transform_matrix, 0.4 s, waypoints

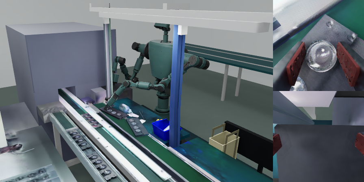R 323 -408 105, 28 1 -96, 3 -100 0, 86. L 503 -152 33, 49 -41 -77, -64 -77 0, 35. Camera 1325 1549 863, -52 -78 -34, -83 55 0
right matrix: 0.960 0.033 0.278 0.323 0.032 -0.999 0.008 -0.408 0.278 0.001 -0.961 0.105; gripper: 0.086
left matrix: 0.594 -0.642 0.485 0.503 -0.497 -0.767 -0.406 -0.152 0.633 0.000 -0.775 0.033; gripper: 0.035

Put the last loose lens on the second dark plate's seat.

left matrix: 0.592 -0.642 0.487 0.504 -0.495 -0.767 -0.409 -0.154 0.636 0.001 -0.771 0.032; gripper: 0.051
